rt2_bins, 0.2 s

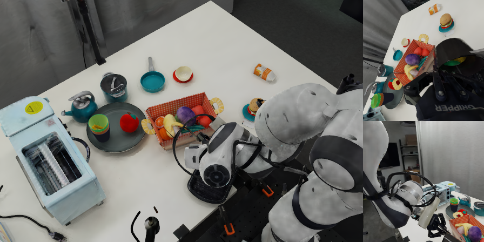R 384 -34 178, 52 -51 -68, -85 -24 -47, 6. Camera -29 460 1233, 43 -37 -83, -66 -75 0

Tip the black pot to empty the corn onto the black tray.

0 121 134 111 109 120 128 255
